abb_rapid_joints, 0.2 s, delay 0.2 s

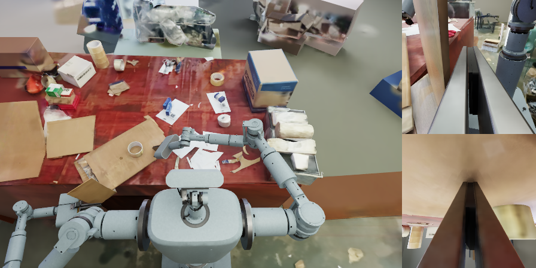R joints -2 108 -13 -57 71 33 -156, 516 249 37, 33 64 -69, -89 46 0, 0. L joints -39 -49 43 -107 -140 97 101, 161 487 85, 18 -97 -17, -98 -18 0, 0. Camera -180 -7 1188, 57 -2 -82, -2 -100 1
T_ROB_R: MoveAbsJ [-2.3,107.7,-13.0,-57.3,71.2,32.9,-155.6], vmax, fine, tool0;
T_ROB_R: g_MoveTo 0.0;
T_ROB_L: MoveAbsJ [-39.3,-48.8,42.8,-107.2,-139.5,97.1,101.1], vmax, fine, tool0;
T_ROB_L: g_MoveTo 0.0;

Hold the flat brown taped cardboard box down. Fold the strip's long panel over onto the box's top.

T_ROB_L: MoveAbsJ [-41.5,-45.7,42.9,-104.6,-140.9,97.4,100.1], vmax, fine, tool0;
